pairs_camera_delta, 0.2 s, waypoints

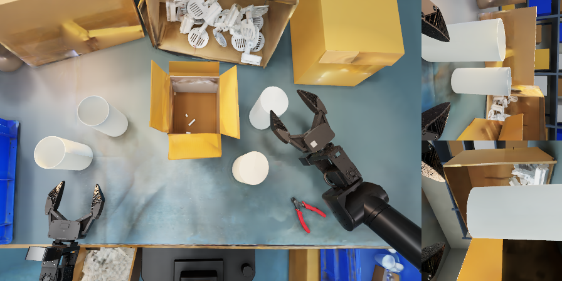R 195 -114 679, -60 -80 5, -79 59 -14, 92. L -381 117 739, 8 -94 33, 100 9 3, 92. Camera 871, 5 -16 -99

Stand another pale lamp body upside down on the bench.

R: position x=+0 y=+1 z=+1 rotation rx=+0.0 ry=+0.2 rz=-0.2 grip=+1 | L: position x=-25 y=-3 z=+21 rotation rx=+0.5 ry=-0.1 rz=-0.8
